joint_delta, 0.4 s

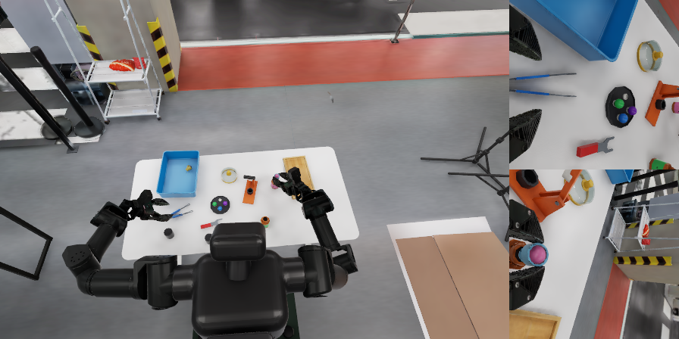R joints -13 -30 11 -101 -23 39 18, 593 -202 112, 76 43 -49, 49 -87 -1, 29. L joints -30 73 -52 -82 38 -1 -51, 446 353 76, 29 -65 -71, -91 -41 0, 61. Camera -188 -29 1405, 54 -4 -84, -6 -100 1

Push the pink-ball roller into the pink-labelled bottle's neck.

R494508513534511472505471 L500500500500500500500501
